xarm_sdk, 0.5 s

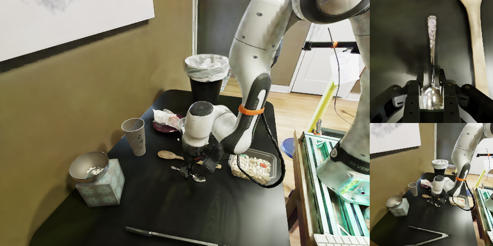R 528 113 17, 15 -3 -99, -15 -99 1, 29. Camera 341 560 637, 32 -74 -59, -93 -38 -3
arm.set_servo_cartesian([527.7, 112.6, 16.8, 179.7, -8.9, -8.6])
arm.set_gripper_position(274)

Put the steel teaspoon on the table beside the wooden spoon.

arm.set_servo_cartesian([527.4, 110.1, 119.1, 179.9, -8.9, -8.7])
arm.set_gripper_position(721)
